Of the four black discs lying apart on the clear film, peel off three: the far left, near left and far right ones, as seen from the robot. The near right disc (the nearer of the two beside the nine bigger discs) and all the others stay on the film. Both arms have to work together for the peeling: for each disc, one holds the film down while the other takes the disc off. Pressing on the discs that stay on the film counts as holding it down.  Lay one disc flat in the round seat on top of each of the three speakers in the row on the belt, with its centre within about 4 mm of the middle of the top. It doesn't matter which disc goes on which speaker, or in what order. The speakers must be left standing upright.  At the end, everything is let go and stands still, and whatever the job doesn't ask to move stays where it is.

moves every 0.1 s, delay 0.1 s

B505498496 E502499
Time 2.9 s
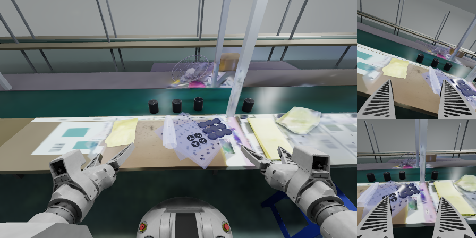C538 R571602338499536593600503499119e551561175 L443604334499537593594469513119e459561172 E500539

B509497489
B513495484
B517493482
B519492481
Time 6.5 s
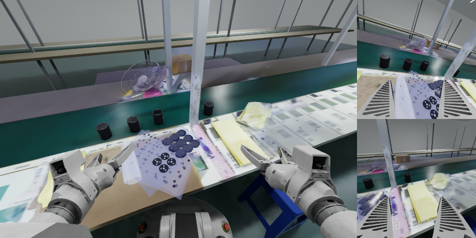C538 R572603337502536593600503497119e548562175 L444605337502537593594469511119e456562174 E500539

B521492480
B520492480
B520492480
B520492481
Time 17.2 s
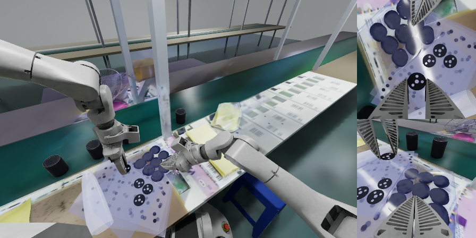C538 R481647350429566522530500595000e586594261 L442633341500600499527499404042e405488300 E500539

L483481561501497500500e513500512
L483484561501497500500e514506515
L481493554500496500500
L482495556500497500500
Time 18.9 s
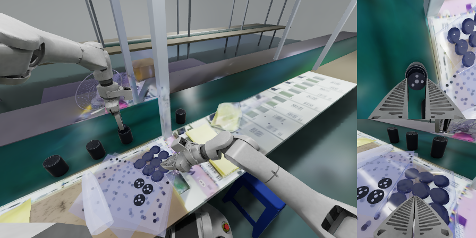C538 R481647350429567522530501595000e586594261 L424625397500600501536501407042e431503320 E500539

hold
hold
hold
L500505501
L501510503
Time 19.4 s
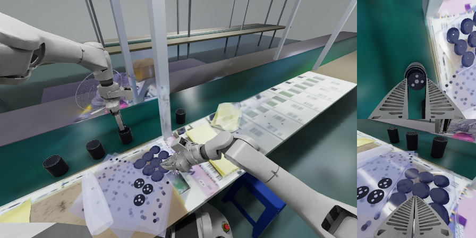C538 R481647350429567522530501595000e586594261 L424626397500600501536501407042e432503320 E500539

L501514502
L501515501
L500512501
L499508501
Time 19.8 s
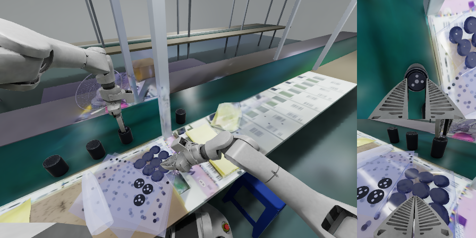C538 R481647350429567522530501595000e586594261 L425631398500600500535500406042e434507322 E500539

L499504501
hold
hold
hold
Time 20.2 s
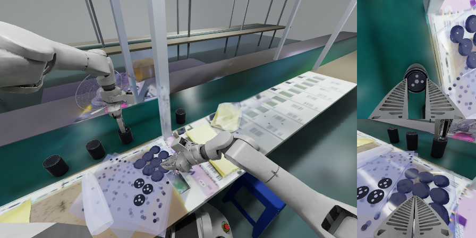C538 R481647350429567522530501595000e586594261 L425632398500600500535500406042e434508322 E500539

hold
hold
hold
L501500500500500500517
L501500500500500500516
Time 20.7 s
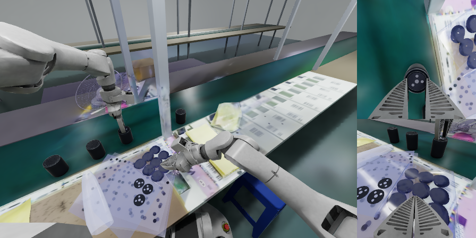C538 R481647350429567522530501595000e586594261 L425632398500600501535501406048e434508322 E500539

L500499500500500500510
hold
L501493497
L502487495
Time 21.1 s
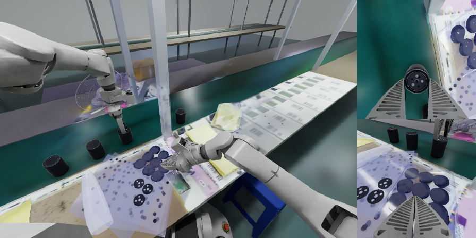C538 R481647350429567522530501595000e586594261 L425631398500600501535501406056e433507321 E500539

L507481481
L515480466500500500500
L521484453500502500500
L523490448500503500500
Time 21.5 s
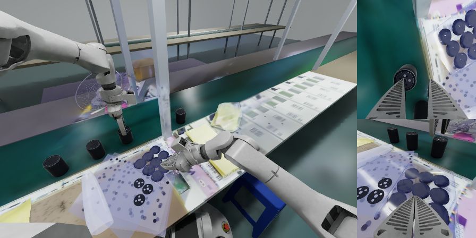C538 R481647350429567522530501595000e586594261 L430626388499600501534501406056e425497316 E500539

L524498445500503500500
L524502445500503500500
L523508443499503500500
L523511444499504500500
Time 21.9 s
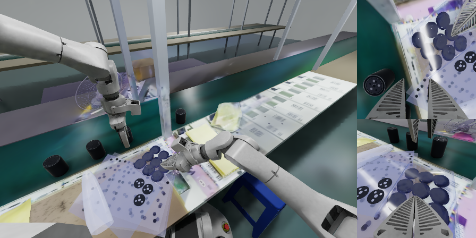C538 R481647350429567522530501595000e586594261 L440627367499600501529501404057e414489308 E500539

L524514445499504500500e478511488
L524517445499504500500e480517491
L519526443498502500500
L519528447498502500500
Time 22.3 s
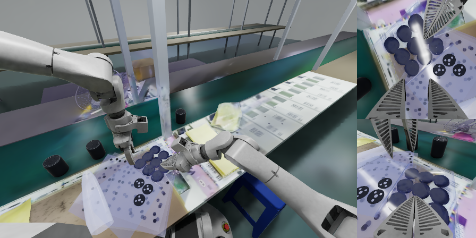C538 R481647350429567522530501595000e586594261 L451632347500600502523502403057e407492304 E500539

L514527458
L510526466
L506520478
L502514485e506502506
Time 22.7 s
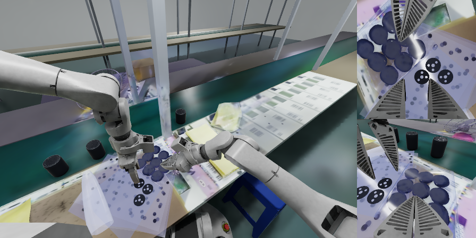C538 R481647350429567522530501595000e586594261 L457642333500600501522501402057e406500306 E500539

L500506492e506496504
L502499501
L501499502
hold
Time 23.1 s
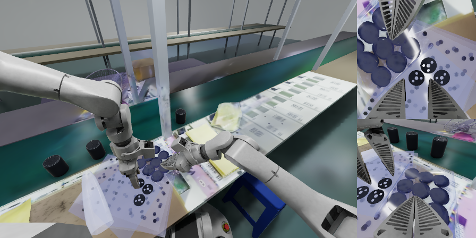C538 R481647350429567522530501595000e586594261 L457645331500600500522500402057e407500307 E500539

hold
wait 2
L499505499
L499511499
L499514499500501500500
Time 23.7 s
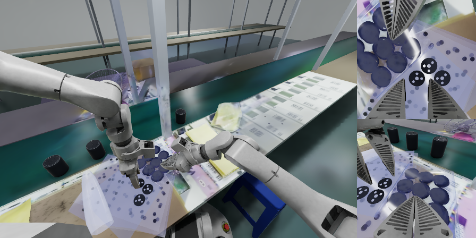C538 R481647350429567522530501595000e586594261 L457646330500600500522500402057e408501307 E500539

L499515500
L499511500
L499508500
L499504501
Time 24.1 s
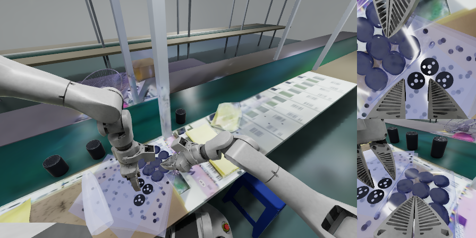C538 R481647350429567522530501595000e586594261 L457650330500600500521500402057e408503309 E500539

L499502501e503497502
L499501501501501500495e504496502
L500500502501500500495
L500500501500500500492
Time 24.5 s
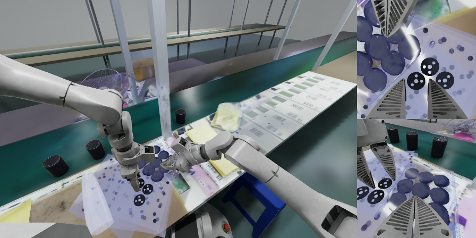C538 R481647350429567522530501595000e586594261 L457651330500600500521500402054e409503309 E500539

L500500500500500500492
L499500501500500501492
L499500501500500500492
L499501500500500500492
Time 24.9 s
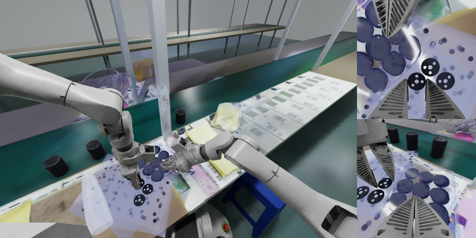C538 R481647349429567522530501595000e586594261 L457651331500600500521500402042e409502309 E500539

L499501499500500500492
L499500499500500500495
L499500500500500500495
R500502500 L499498499500500500506
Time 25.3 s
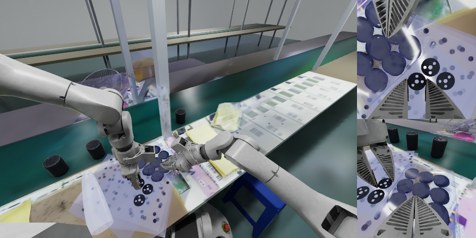C538 R481647349429567522530501595000e586594261 L457651331500600500521500402042e409502309 E500539

R500503500 L499495499
R500503500 L497488501
R500503500 L495481504
R500502500 L484471516500496500500
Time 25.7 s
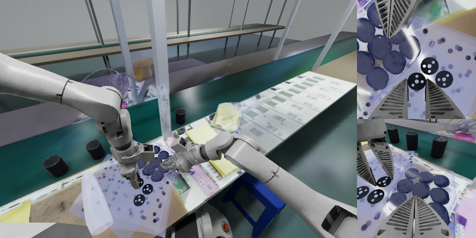C538 R481647349429567522530501595000e586594261 L456648330500600500521500402042e408500307 E500539

R500502500 L474464526501493500500
R500501500 L465465536502489501500
R500500499 L461468539501487500500 B503499493
R500500500 L500500500500500500500 B500500500
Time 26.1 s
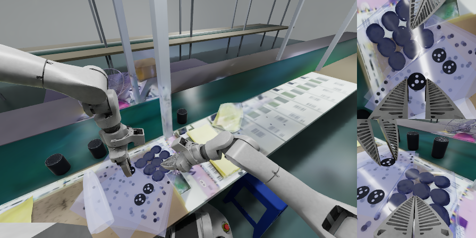C538 R481647350429567523530500595000e586594261 L445636339500600499532499405042e404493302 E500539

L500500500500500500500 B500500500
L496499495497499500500
L493494509
L500498502
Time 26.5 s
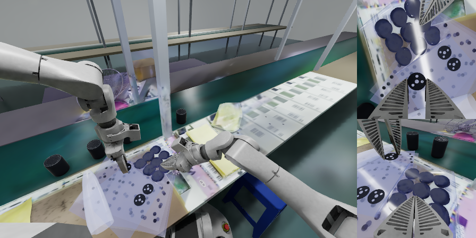C538 R481647349429567522530501595000e586594261 L443635340499600499534499406042e404492301 E500539

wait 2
L499498503
L498497505
L496495510500499500500
L494494515
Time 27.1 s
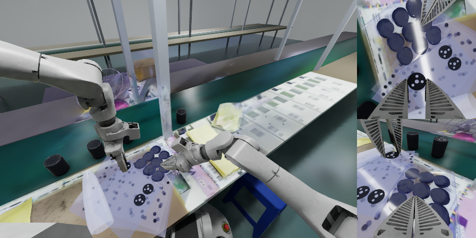C538 R481647349429567522530501595000e586594261 L442634342499600498534499406042e404491301 E500539

L492492522501496499500
L490491526501494499500
L489491529501492499500
L488491531501491500500
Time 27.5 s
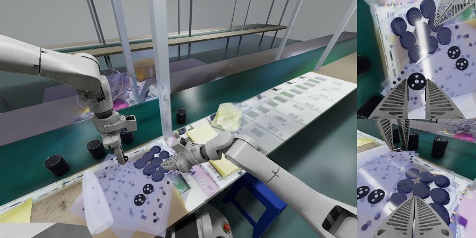C538 R481647349429567522530501595000e586594261 L437631350499600499540499408042e405490302 E500539

L489493529501489500500
L488495527500488499500
L486497526500488500500
L487498526500488500500
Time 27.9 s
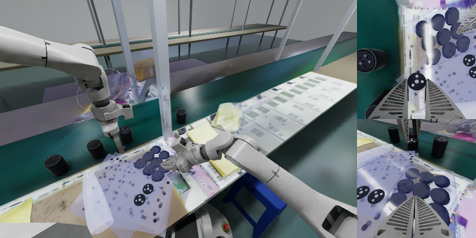C538 R481647349429567522530501595000e586594261 L432628363500600500554501416042e408491305 E500539

L489499524499488500500
L489500523499489499500
L490502521500492499500
L492503519500493500500
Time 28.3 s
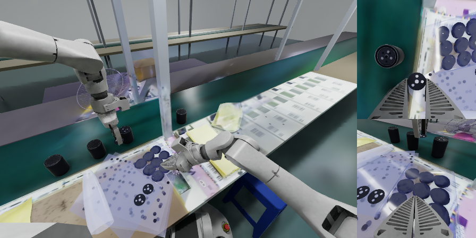C538 R481647349429567522530501595000e586594261 L426627373500600500566501425042e413493309 E500539

L495503518500494500500
L496504516500495499500
L496505514500497499500
L496505514500498499500
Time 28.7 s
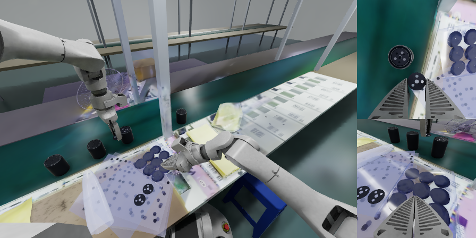C538 R481647349429567522530501595000e586594261 L423628380500600501572501431042e418496313 E500539

L497506511
L497507509
L498508506
L499508504
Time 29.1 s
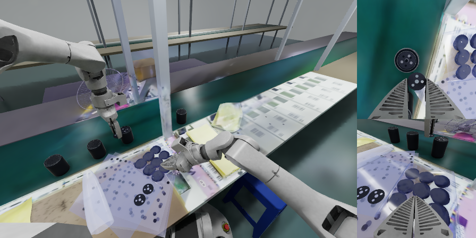C538 R481647349429567522530501595000e586594261 L421629385500600501573501432042e422498316 E500539

L500506501
L501504500
L501503500
L501502500
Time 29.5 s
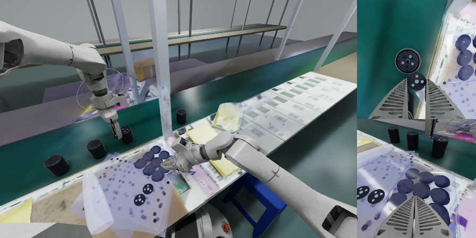C538 R481647349429567522530501595000e586594261 L421631385500600501573500432042e423500316 E500539

hold
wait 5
L503499502
L506497503
L514493508
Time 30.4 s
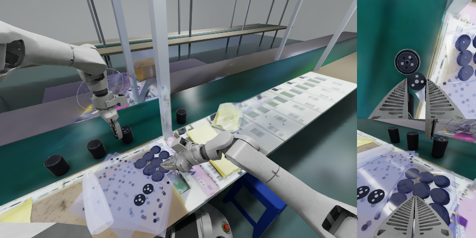C538 R481647349429567522530501595000e586594261 L422631385500600501573500432042e424500317 E500539

L520491511
L524492512
L525494511
L525498510
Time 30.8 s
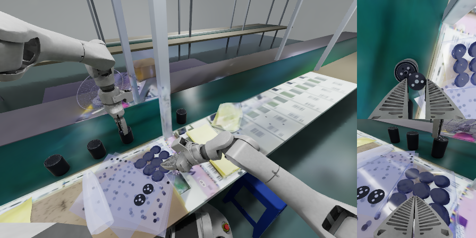C538 R481647349429567522530501595000e586594261 L429628390500600501573501431042e430500319 E500539

L524501510
L520505508
L516507506
L511508504
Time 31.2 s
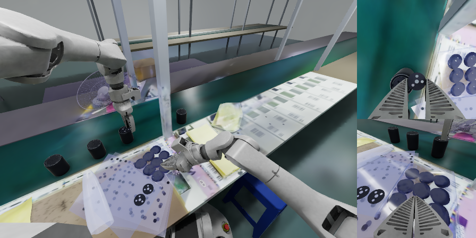C538 R481647349429567522530501595000e586594261 L438629395500600501573500432042e439504322 E500539

L507509502
L504507501
L502505501
L501502501
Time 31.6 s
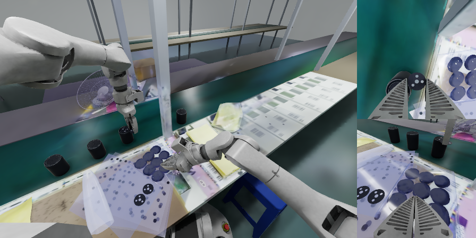C538 R481647349429567522530501595000e586594261 L439631395500600501573500432042e442506323 E500539

hold
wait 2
L500497503
L498495505
L494492511502500501500
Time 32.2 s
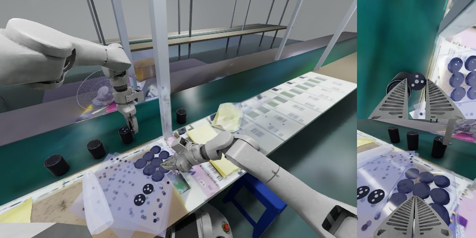C538 R481647349429567522530501595000e586594261 L439631396500600501573500432042e443507323 E500539

L492490516503500501500
L491490520505500501500
L491491522506500502500
L491495521506499501500
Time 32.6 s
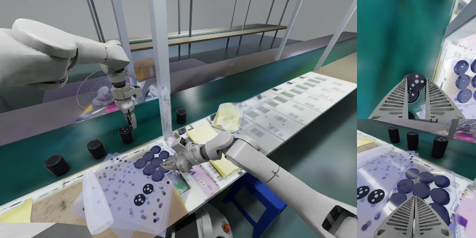C538 R481647349429567522530501595000e586594261 L436628402499600505573505432042e444507324 E500539

L491498521506500501500
L492504515504500501500
L493507512503500501500
L497509507
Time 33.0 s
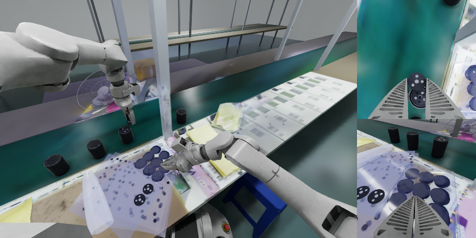C538 R481647349429567522530501595000e586594261 L433627409497599513573511432042e445509324 E500539

L499509504
L500507501
L500505500e496501500
L499502500e494499500
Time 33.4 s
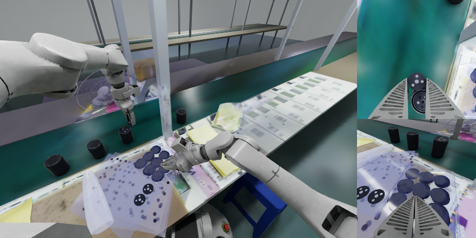C538 R481647349429567522530501595000e586594261 L433630412497599514572512432042e447513324 E500539

L497505495
L498502497
L499500498
hold
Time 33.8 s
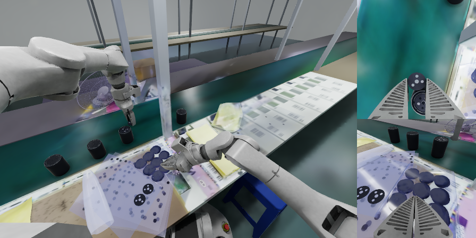C538 R481647349429567522530501595000e586594261 L432631411497599514572511432042e446513324 E500539

hold
hold
hold
L498492498e486488498
L496484496e479481496
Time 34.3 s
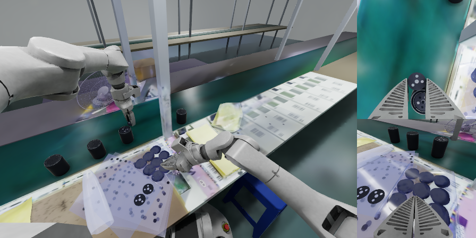C538 R481647349429567522530501595000e586594261 L433630410498599513573511432042e442511323 E500539

L478479481499499500500
L466478467498499500500
L456484457496499499500
L453491454494499498500
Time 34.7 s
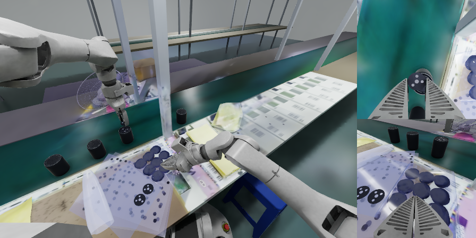C538 R481647349429567522530501595000e586594261 L424624401497599511573510432042e428503319 E500539

L453498453494499498500
L455501455495500498500
L459505458496500498500
L464506462497500498500
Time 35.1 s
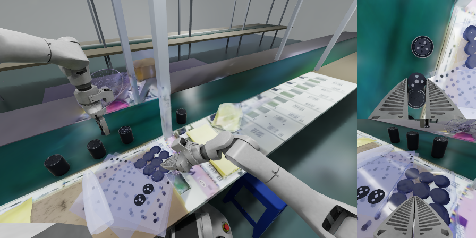C538 R481647350429567522530501595000e586594261 L405624382499600502573503432042e412498310 E500539

L475505473
L485503484
L494502493
L498501498
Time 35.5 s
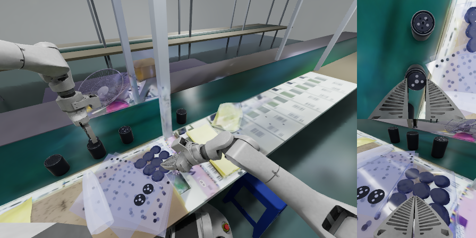C538 R481647350429567522530501595000e586594261 L396626372500600500574500433042e404497303 E500539

hold
hold
hold
hold
L499506500
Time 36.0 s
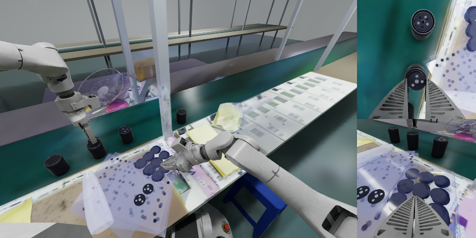C538 R481647350429567522530501595000e586594261 L396626372500600500574500432042e403497302 E500539

L497511500
L497514499
L499514500
L501511500
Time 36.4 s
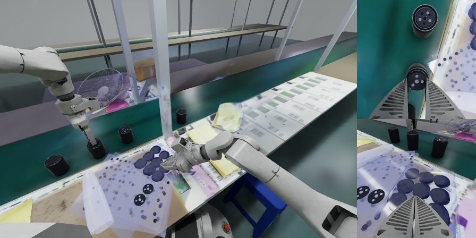C538 R481647350429567522530501595000e586594261 L394629372500600501573501432042e403499303 E500539

L502508499
L502504499
L502502500
L502501500
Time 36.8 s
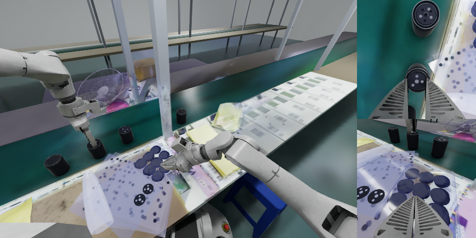C538 R481647350429567522530501595000e586594261 L394631372499600500573501432042e403500304 E500539

L503501500
L503501500
L503501500
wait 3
L500500500500500500516
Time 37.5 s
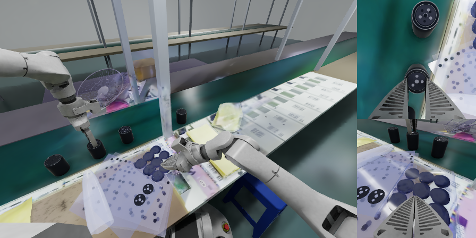C538 R481647350429567522530501595000e586594261 L394632372500600500573500432042e404500304 E500539

L500500500500500500516
L500499500500500500511
hold
L502494498
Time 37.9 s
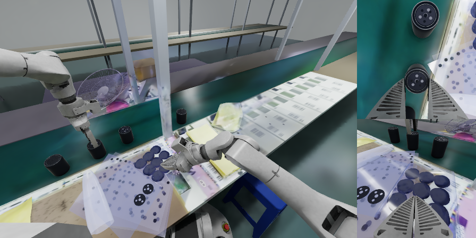C538 R481647350429567522530501595000e586594261 L394632372500600500573500432057e403500303 E500539

L504488496
L514483485500502501500
L525482475500503501500
L538486466500506500500
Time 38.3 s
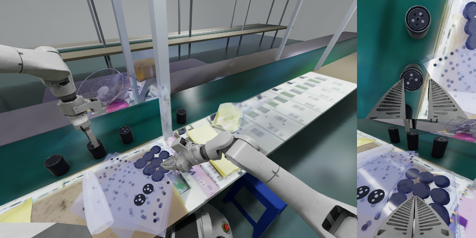C538 R481647350429567522530501595000e586594261 L399627369500600500572501430057e401497300 E500539

L543492460500508500500
L546498456500511500500
L546501457500513500500
L547505457500515500500
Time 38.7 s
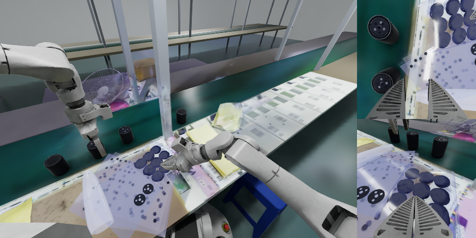C538 R481647350429567522530501595000e586594261 L417625353499600501562501421057e395494291 E500539

L546508457500515500500
L546511456499515500500
L545514455499515500500
L544518455499515500500
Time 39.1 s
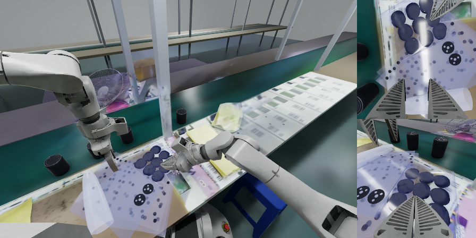C538 R481647350429567522530501595000e586594261 L436628337500600502544502410057e393496290 E500539

L543521455499514501500e515504523
L539524458499510501500e521504529
L537524466499509500500
L529524473499506500500
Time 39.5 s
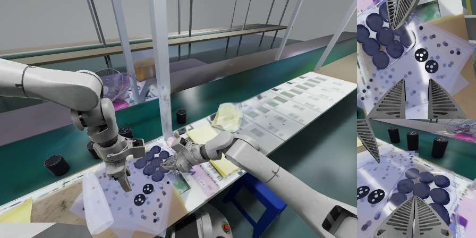C538 R481647350429567522530501595000e586594261 L453636322500600502529502404057e398498297 E500539

L523522478499504500500
L514517485
L508512490e513500512
L503506496e510496508
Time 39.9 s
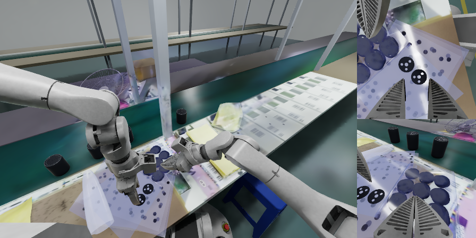C538 R481647350429567522530501595000e586594261 L461644314500600500525500403057e404503305 E500539

L502500504
L500499503
hold
hold
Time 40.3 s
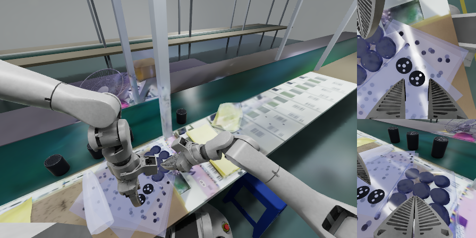C538 R481647350429567522530501595000e586594261 L461645314500600501525500403057e406502306 E500539

R500501501 L499505500
L499511499
L499514499
L499514499
L500511499e507502506
